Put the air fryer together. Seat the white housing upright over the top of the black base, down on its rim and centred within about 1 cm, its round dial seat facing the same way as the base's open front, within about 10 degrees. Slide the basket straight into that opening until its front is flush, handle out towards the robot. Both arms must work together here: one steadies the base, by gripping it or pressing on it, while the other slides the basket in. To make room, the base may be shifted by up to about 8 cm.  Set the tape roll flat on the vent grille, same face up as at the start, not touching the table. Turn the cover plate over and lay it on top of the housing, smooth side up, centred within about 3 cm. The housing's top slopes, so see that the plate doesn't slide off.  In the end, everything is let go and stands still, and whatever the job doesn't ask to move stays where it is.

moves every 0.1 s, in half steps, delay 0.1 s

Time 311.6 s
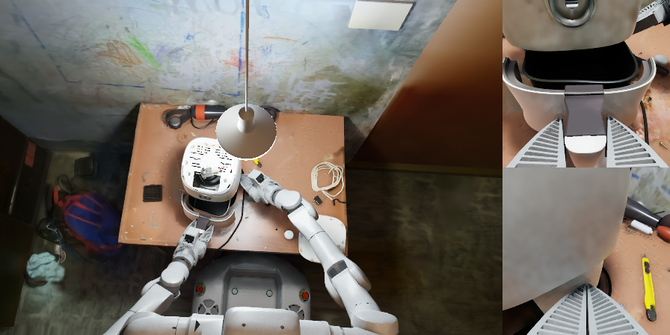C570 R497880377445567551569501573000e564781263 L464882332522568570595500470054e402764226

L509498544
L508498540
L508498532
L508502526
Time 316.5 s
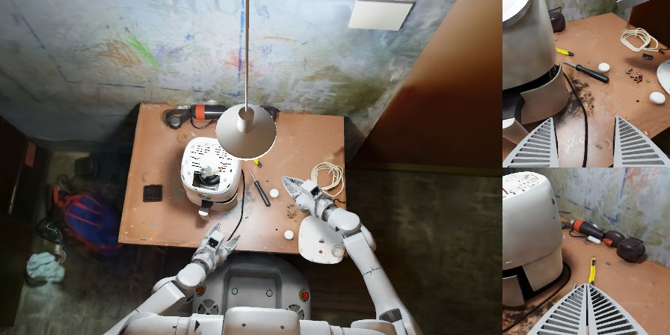C570 R539852366446554565577501563000e595780231 L491866321536571561586500449074e400762225

R533482484 L546504493498510502500e521522509
R535478486502504502500 L546504493498510502500e523524509
R543468485504506504500 L559508484498514502500
R549466483504506504500 L571510482498516502500
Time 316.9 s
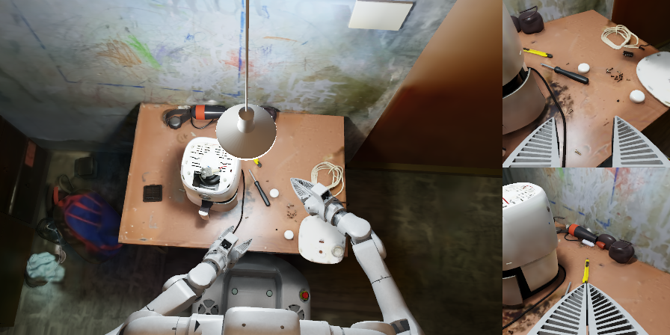C570 R547846363447551568579501561000e598778225 L502867318540572556581500442072e404766228

R533480486502504504500 L544508493498510504500
R514492493 L544508495498508504500
R504498498 L558510491498510502500
R504496502 L567510488498512502500
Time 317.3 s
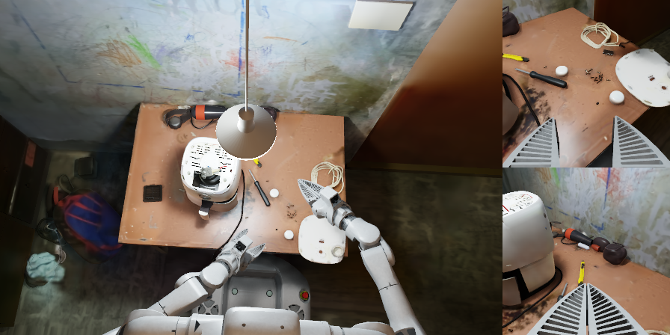C570 R551843361447549569580502560000e600777221 L514869315544573551576500435072e409771233

R504496504 L544508495500508502500
R506496504 L544508495500508502495
R506496504 L558512491498510504495
R504498504 L570512490498512504500
